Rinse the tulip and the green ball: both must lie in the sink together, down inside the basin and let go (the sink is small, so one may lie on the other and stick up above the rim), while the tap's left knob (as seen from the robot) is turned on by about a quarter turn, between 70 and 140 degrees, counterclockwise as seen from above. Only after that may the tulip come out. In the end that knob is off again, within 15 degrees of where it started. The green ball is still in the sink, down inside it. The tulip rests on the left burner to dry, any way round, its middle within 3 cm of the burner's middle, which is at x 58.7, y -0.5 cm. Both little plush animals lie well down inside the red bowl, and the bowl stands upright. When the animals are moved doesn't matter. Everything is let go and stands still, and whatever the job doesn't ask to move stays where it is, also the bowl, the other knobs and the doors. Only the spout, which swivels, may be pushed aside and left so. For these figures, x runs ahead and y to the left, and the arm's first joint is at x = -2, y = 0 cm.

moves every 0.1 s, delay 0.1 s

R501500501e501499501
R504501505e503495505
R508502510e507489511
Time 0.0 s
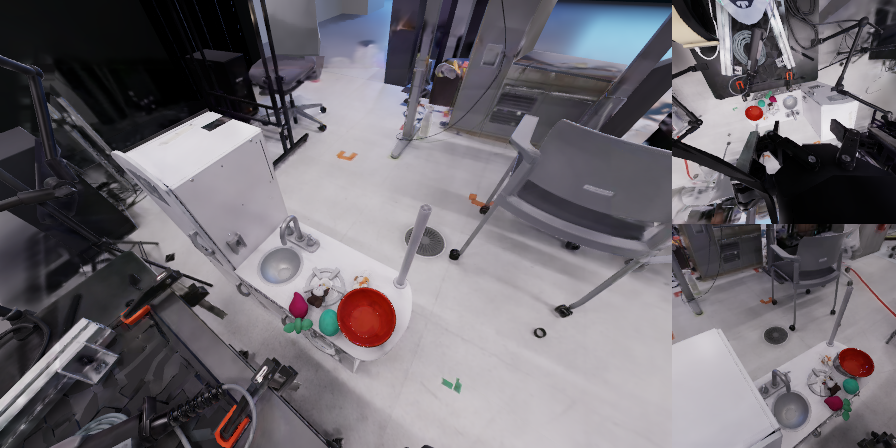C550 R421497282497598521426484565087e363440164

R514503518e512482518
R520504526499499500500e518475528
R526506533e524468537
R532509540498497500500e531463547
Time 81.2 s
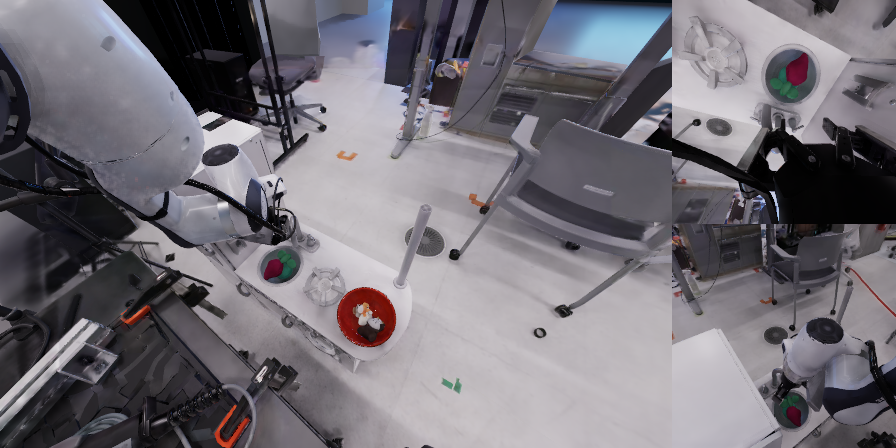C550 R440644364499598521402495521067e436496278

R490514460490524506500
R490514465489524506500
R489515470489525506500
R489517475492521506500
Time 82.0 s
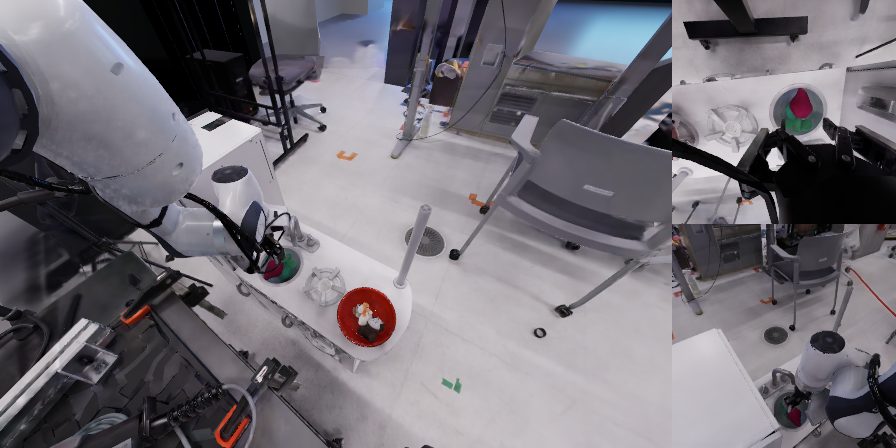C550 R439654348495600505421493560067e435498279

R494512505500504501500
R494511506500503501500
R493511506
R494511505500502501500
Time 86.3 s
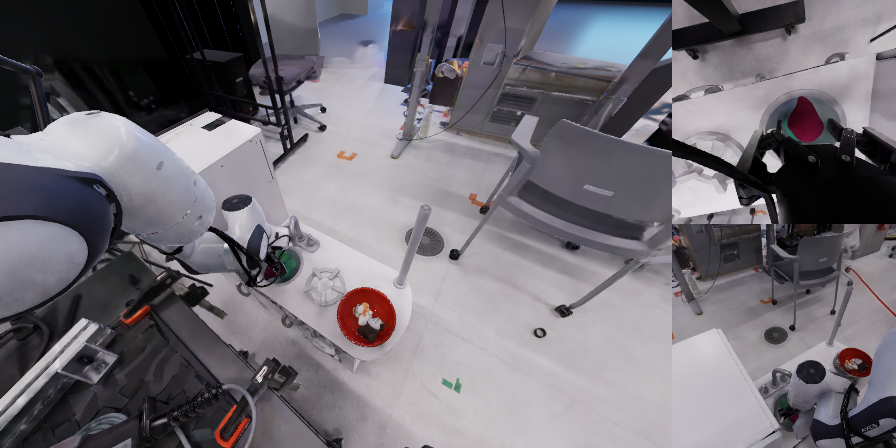C550 R436677350499600504428497570079e427522280

hold
hold
hold
hold
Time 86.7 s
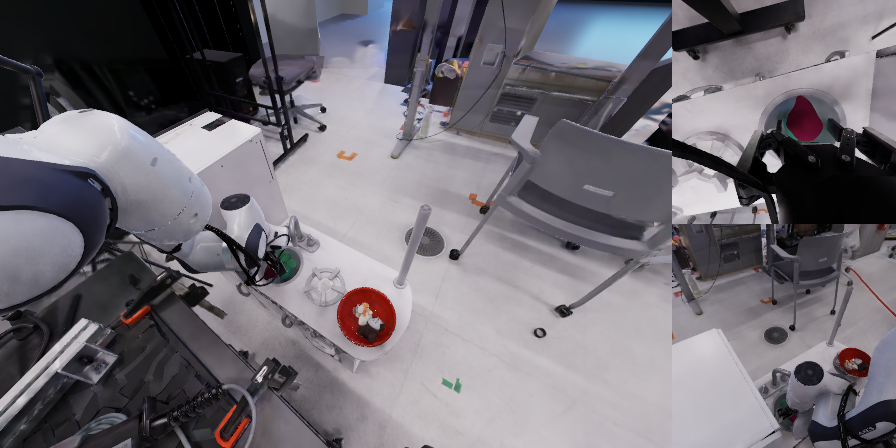C550 R436677351500600503429498570079e426522281

hold
hold
hold
hold
R500499500501500501460
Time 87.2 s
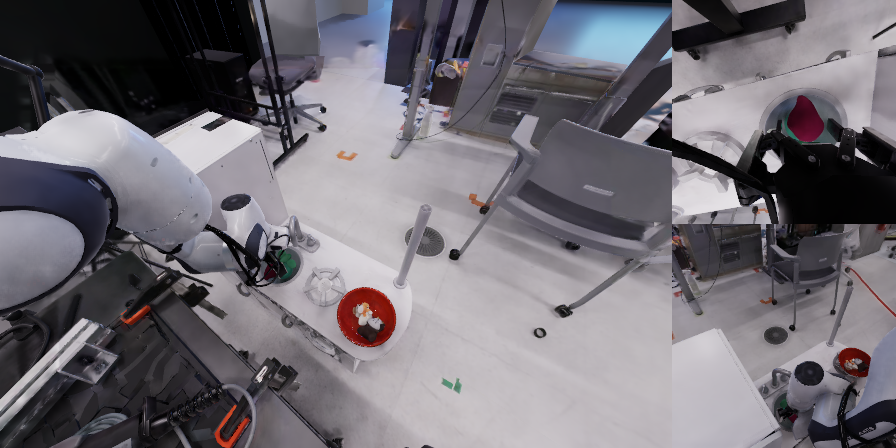C550 R436677350500600503429498570079e426522281

R500499500501500501460
R500499500501500501460
R499499500501499501460
R498499500501499501460
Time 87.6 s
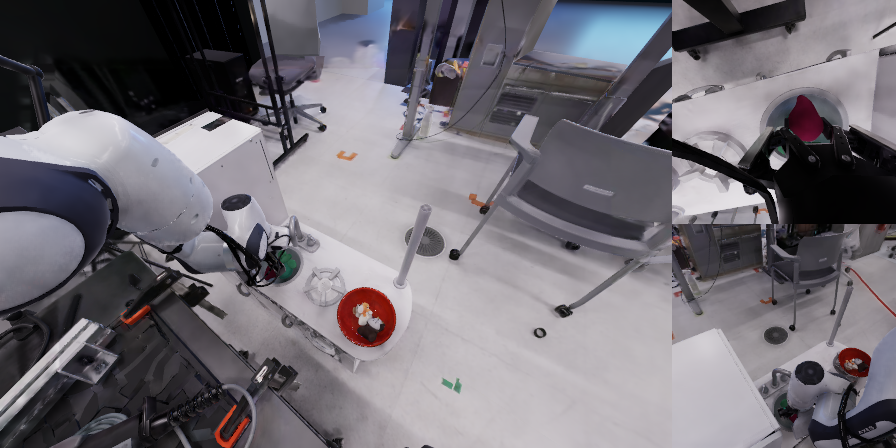C550 R437677350500600503429498571053e426522281

R498499501501499501460
R498500501501499501460
R498500500500499500460
hold
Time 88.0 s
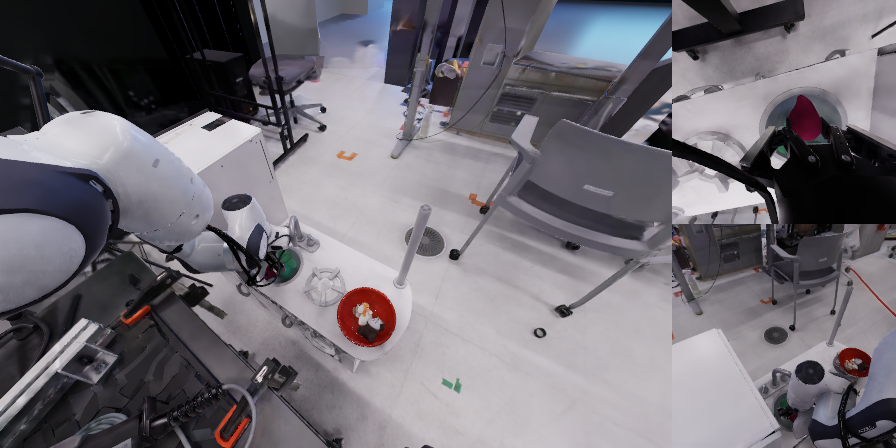C550 R437677351500600504430497571051e426522281

hold
hold
hold
hold
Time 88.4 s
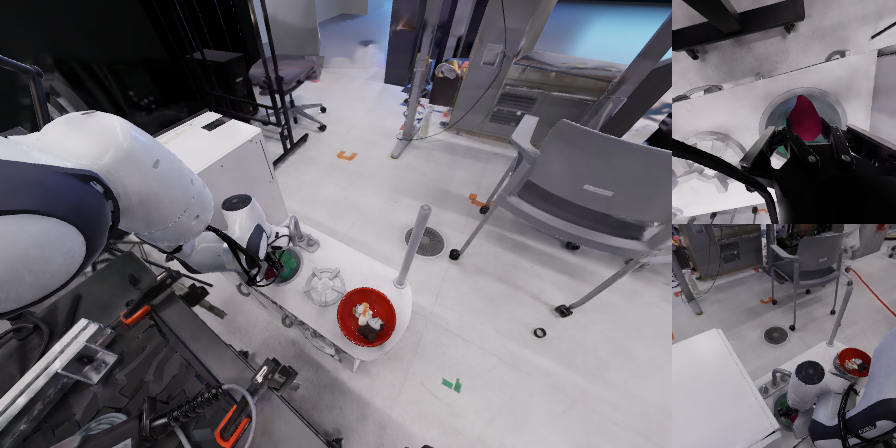C550 R436677351500600504429497570051e426522281

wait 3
R501488498499498499490
R504477496498496497490
R513467489496493496490
R523460482495491494490
R533461474493486495490
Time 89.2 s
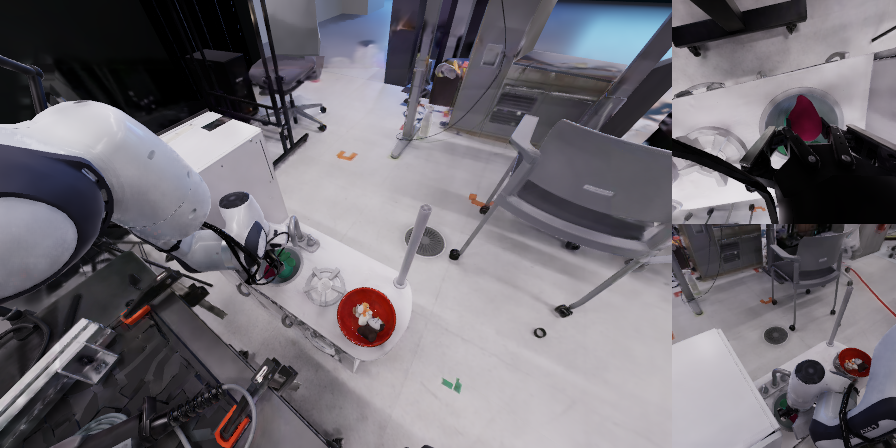C550 R437674350501600504426498568051e427519281

R538465468491482496490
R541472464489480498490
R543478461488481498490
R536482466490484499490
